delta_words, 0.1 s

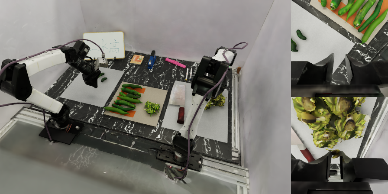R 354 730 710, 5 99 12, 95 -1 -30, 22. L -276 699 773, 55 82 17, 30 0 -96, 28. Camera 829, -1 72 69, 100 1 0

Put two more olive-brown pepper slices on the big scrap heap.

R right 33 away 26 tipaway 2 cw 9 close 4 L right 0 open 1
